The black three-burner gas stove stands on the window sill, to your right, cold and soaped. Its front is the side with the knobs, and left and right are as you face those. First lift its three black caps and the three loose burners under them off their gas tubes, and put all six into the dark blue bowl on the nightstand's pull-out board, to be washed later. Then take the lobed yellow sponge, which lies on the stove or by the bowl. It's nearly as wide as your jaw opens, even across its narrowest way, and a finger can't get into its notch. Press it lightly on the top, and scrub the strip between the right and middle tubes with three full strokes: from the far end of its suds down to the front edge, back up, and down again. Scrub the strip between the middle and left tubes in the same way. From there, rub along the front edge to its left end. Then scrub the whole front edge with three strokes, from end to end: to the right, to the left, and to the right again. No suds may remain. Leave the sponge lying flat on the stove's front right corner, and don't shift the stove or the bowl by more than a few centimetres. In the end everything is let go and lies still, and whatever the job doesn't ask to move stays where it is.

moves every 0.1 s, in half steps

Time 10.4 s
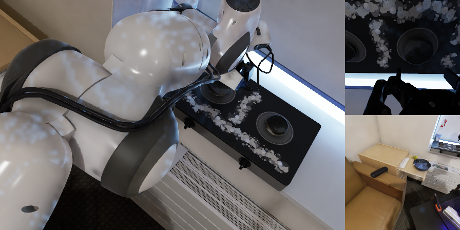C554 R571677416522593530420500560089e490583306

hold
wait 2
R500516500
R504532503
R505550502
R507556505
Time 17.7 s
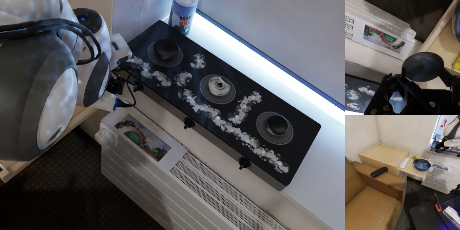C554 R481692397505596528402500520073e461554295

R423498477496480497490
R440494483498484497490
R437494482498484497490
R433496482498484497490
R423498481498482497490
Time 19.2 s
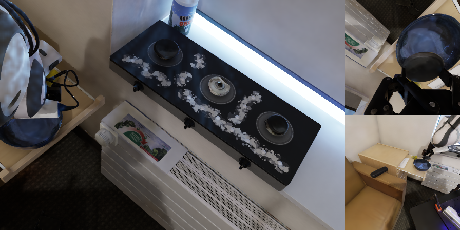C554 R440700386496597523401499489073e451553296

R473518501
R480520504501506497490
R482520505501506497490
R484516509501506497490
R487514510503506496490
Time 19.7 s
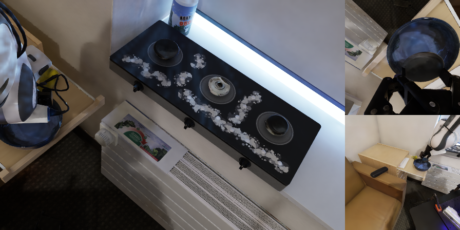C554 R435703384496597523401499489073e447555298

R490510510503506498490
R491510512502506499490
R490510510
R495508512
R498504513
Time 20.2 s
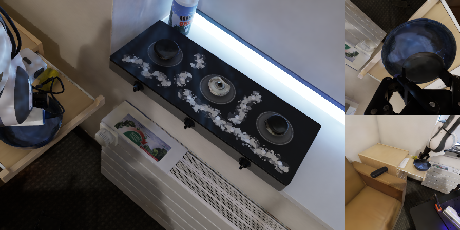C554 R432705383496597523401499489073e446555299

R502502515503506496490
R504500516503506496490
R504500516503504496490
R503500514
R503500514
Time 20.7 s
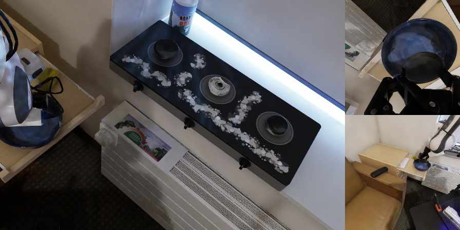C554 R432705384498597524401500489073e444556300

R503500514
R501500511
R499502507
hold
hold
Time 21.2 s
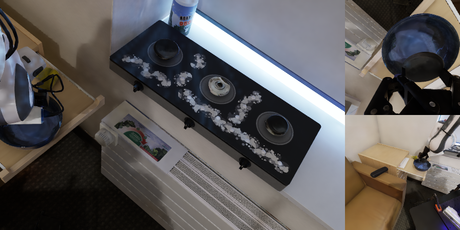C554 R433706385498597524400500491073e444556300

hold
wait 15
R501516497
R502536495
R503556494
R502574495
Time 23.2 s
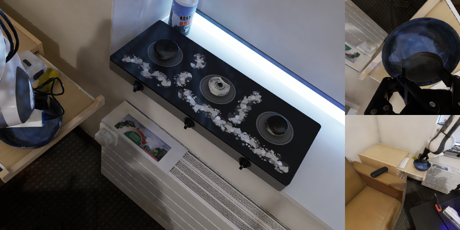C554 R433709384499597523400501490073e444558302

R500578500
R498578505
R497570511
R497562515504502503490
R495544516504504503490
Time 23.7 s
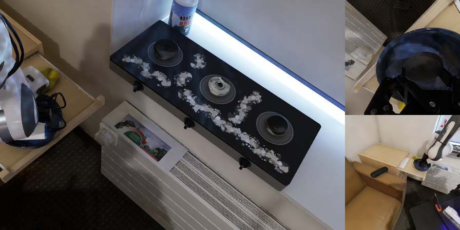C554 R433720382499598521401501490073e442565309

R496528518505504502490
R497516515505502502490
R496508514505502502490
R497506511505502502516
R499506510505502502516
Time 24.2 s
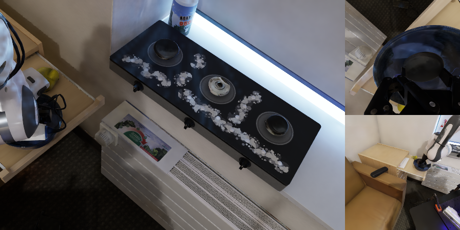C554 R433722383499597523400501490076e441567310

R499508507504502503516
R500508504503502501510
R499508503
R501504502
hold
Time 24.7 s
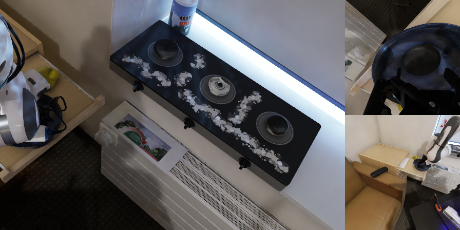C554 R433723384498597524400500491089e441568311

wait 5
R499470498
R499444498
R501398497
R502360492
R530348500
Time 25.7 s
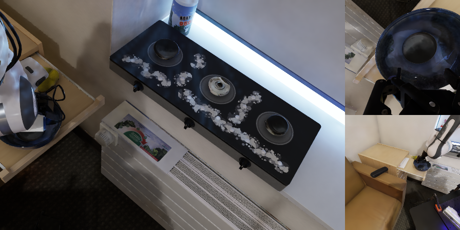C554 R433713388498596526400500492089e442563306

R559348508496504500500
R591366520497504499500
R609386531497504499500
R609400540497504499500
R603408550497504502500
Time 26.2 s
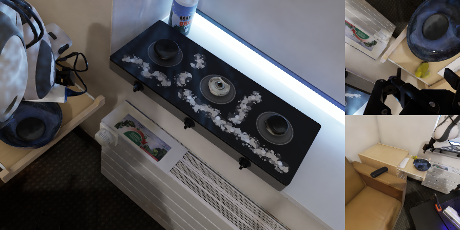C554 R450690396501596527400501498089e452552294

R587422550497502502500
R575434548497502502500
R566444544
R541462528
R544474530497500504500
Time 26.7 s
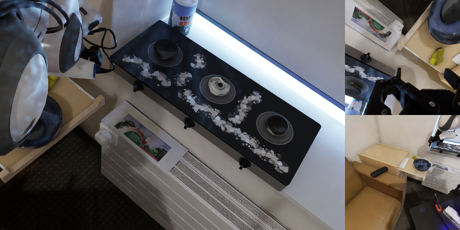C554 R465679405503596528400502503089e456551292

R552484535500504504500
R564490545500508504500
R553496537499504503500
R558502543497506504500
R560506547499506503500
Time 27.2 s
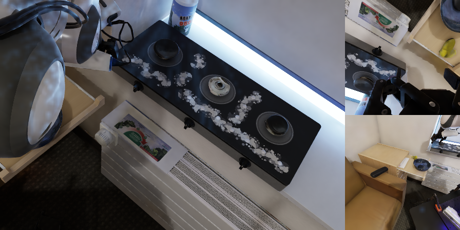C554 R476676412505595530400502509089e459553295

R571506554499508503500
R557506544499506503500
R560508547498506505500
R562508550500508504500
R572506556500510504500
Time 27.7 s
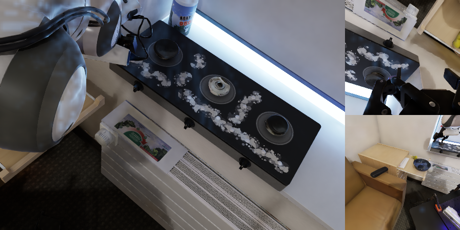C554 R486676419507595531401503515089e463558299

R557506544500506504500
R559506548500508504500
R562506550500508504500
R571504557500510504500
R556506547500508504500
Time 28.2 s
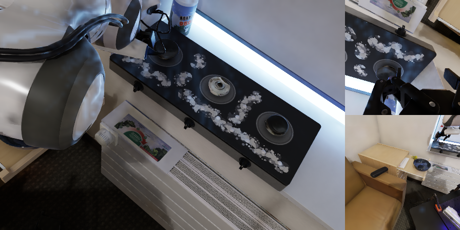C554 R499676427510594532402503521089e466564304

R560506549501510506500
R563508552501512506500
R574506559501514506500
R560506549501510506500
R561508553501510506500
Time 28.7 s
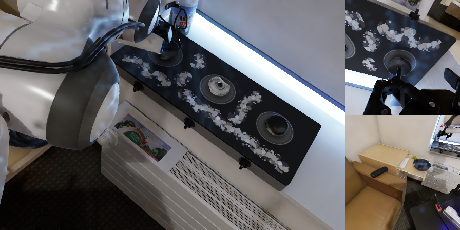C554 R511676435513593533404503528089e470572309

R563508552501512506500
R567506554501512506500
R560506549501510506500
R553508546501510506500
R545508539501508506500
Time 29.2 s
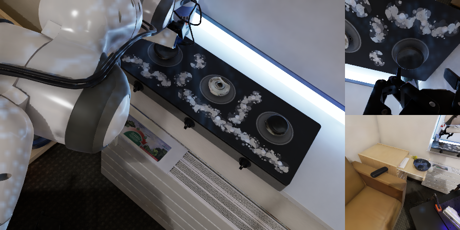C554 R522676443515593534406503534089e474582314

R537508534501508506500
R533506530501506506500
R527504524501506506500
R525504520501504506500
R523504517501504506500
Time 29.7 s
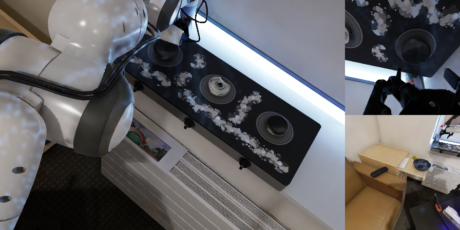C554 R527676448516593534407503537089e475589317

R522504515501504506500
R521504513501504506500
R517504509501504506500
R513504507499502507500
R508504502499502507500
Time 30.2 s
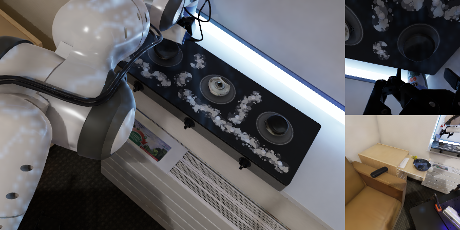C554 R530676450517592535408503538089e476593318

R505504502499502507500
R504504500499502507500
R503504498499500507500
R503502498
R503502498
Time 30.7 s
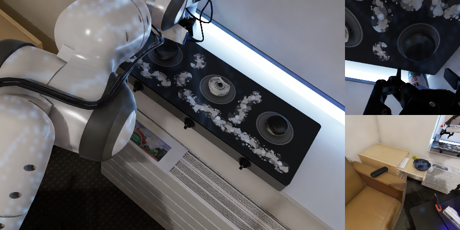C554 R531677450516593534408501540089e477595318

hold
hold
R496500500
R496500500
hold
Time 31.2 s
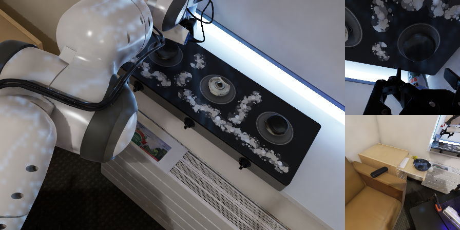C554 R530677450514593535408500539089e477595318

hold
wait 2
R498518497
R496534493
R495552491
R494558490
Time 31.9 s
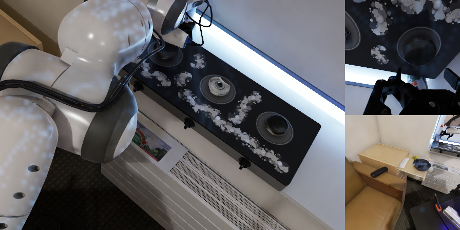C554 R530680449514593534408500538089e477596319

R496548493
R499540494
R500532496
R500526496
R501522497
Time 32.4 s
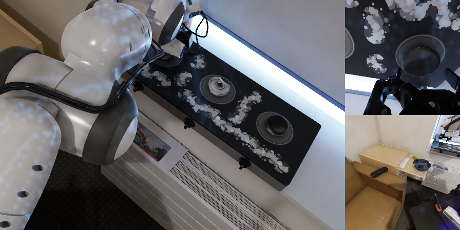C554 R529689448513593533408500538089e478599319

R501520497
R501520497
R501520497
R501520497
R502514499
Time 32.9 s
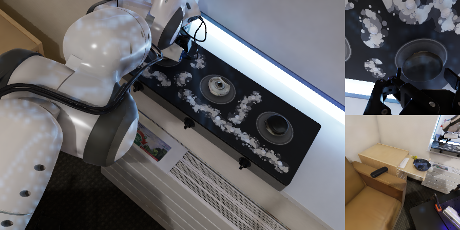C554 R529692448513593533408499538089e478601319

R500508500
hold
hold
hold
hold
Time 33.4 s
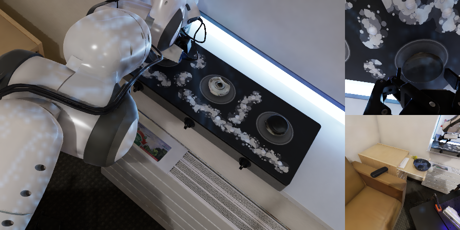C554 R529693448513593534408499538089e478601320

hold
hold
R500500496
R500498496
R500496496
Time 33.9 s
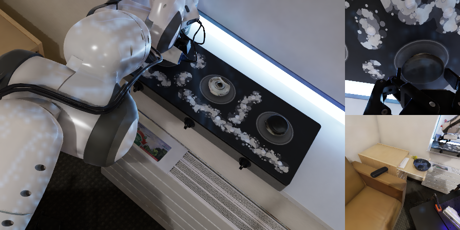C554 R529694448514593535408499538089e478601320

R502494495
R502494495
R503494496
R501496497
hold
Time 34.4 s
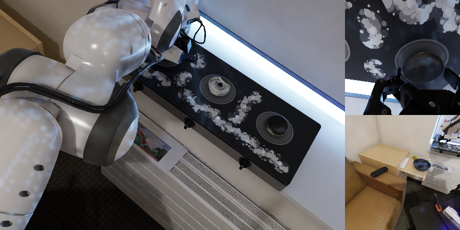C554 R530693448514593535408500538089e478600319

hold
hold
hold
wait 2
R502500499500502500460
R502500499500502500460
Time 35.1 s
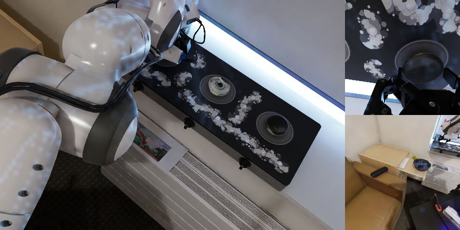C554 R529693448514593535408500538082e478600319

R500500500500502500460
R500500500500502500460
R500500500500500500460
R500500500500500500460
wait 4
R500474500
R500446500
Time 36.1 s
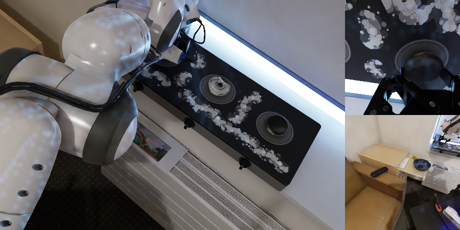C554 R530692448515593535408500539077e477598319

R474422482
R447408463
R423430444
R410456433
R406480426
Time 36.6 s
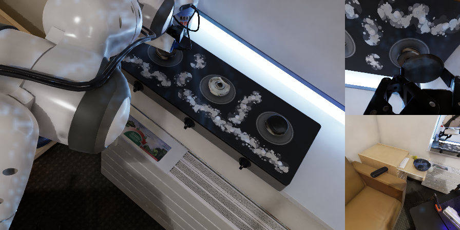C554 R520680444514593535408499539077e473584315

R434496438
R438500438
R436498439
R429496439
R441492452
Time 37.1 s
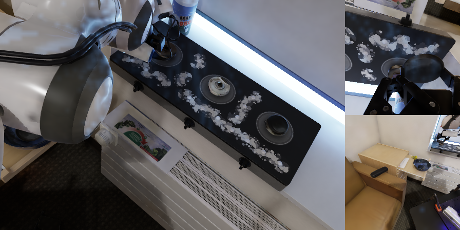C554 R507682434514593534408500539077e468572311

R439494452499496498490
R436496451499490498490
R430500448499486498490
R445498462502490499490
R442500461500486500490
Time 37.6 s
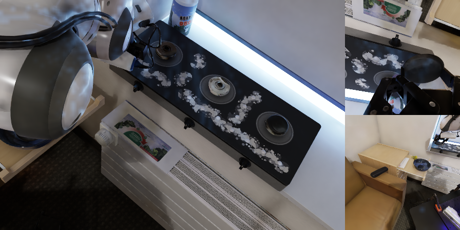C554 R495683425512594532406501534077e463565306

R436502460500484500490
R426506457500480500490
R441502469500484500490
R439504468500482500490
R436504467500480500490
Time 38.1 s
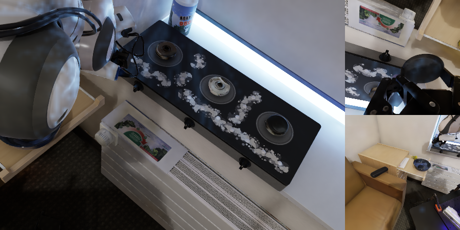C554 R484687416509595530404501528077e460561303

R427506460500476500490
R443502472502480499490
R441500471502480499490
R437502469502478499490
R428504465500476500490
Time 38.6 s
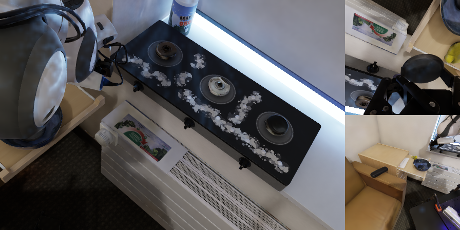C554 R472690408506596528402501518077e458558300

R444500474500480500490
R442500475500480500490
R440500474502478499490
R430504468502476499490
R444500478503480501490
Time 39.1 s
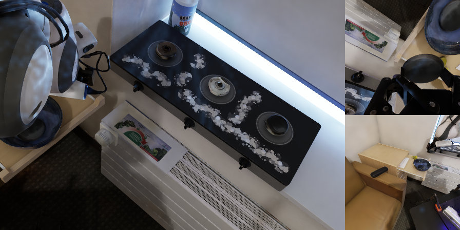C554 R460694400503597525400501509077e455555298

R441502476503478501490
R438502475500476500490
R431506470500472500490
R445502483502478499490
R444506481503482501490
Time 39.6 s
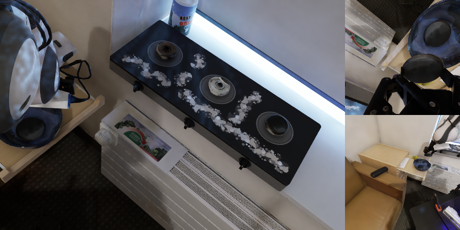C554 R448697392500597522400500498077e453554297

R445510483504486500490
R444514481504486500490
R452512488504490500490
R460512495504494500490
R469510501507498501490
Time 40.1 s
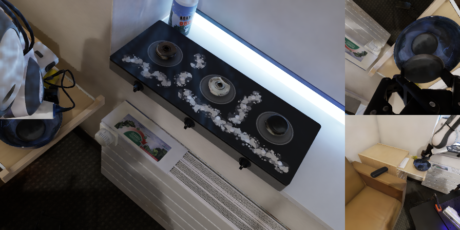C554 R439702385498598521400500491077e449554297

R474510507507500501490
R478510510507500501490
R480510513
R482508517
R483510519
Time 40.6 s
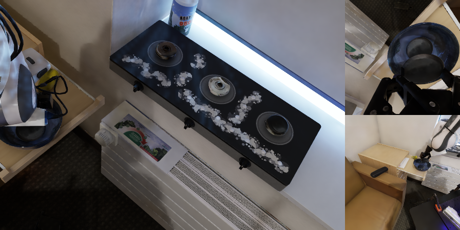C554 R435704382498598522400500492077e446554298

R483510519
R483512519
R487510521
R491508525
R495504528
